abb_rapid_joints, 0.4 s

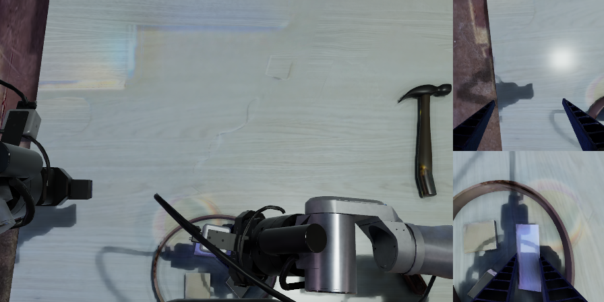R joints -58 -67 46 -144 -79 69 -85, 244 -45 73, 8 52 -85, 99 -14 1, 31. L joints -89 94 -57 -129 100 86 28, 329 240 178, 27 -1 -96, -1 -100 0, 103. Camera 146 -5 902, 33 -6 -94, -1 -100 6
T_ROB_R: MoveAbsJ [-57.9,-66.9,46.2,-143.8,-78.8,69.5,-84.7], vmax, fine, tool0;
T_ROB_R: g_MoveTo 31.0;
T_ROB_L: MoveAbsJ [-88.9,93.5,-56.7,-128.6,100.5,86.5,28.3], vmax, fine, tool0;
T_ROB_L: g_MoveTo 103.1;

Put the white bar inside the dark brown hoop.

T_ROB_R: MoveAbsJ [-58.7,-67.8,44.9,-143.8,-81.3,69.7,-85.0], vmax, fine, tool0;
T_ROB_R: g_MoveTo 46.6;
T_ROB_L: g_MoveTo 103.2;
